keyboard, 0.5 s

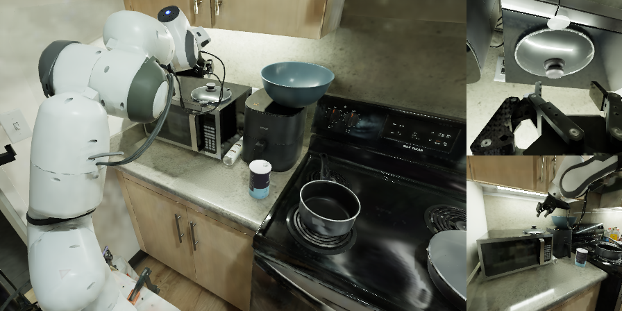R -132 357 1090, 17 73 66, -97 0 25, 66. Camera 771, 0 58 82, 100 0 0

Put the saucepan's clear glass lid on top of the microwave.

> f1 w1 x1
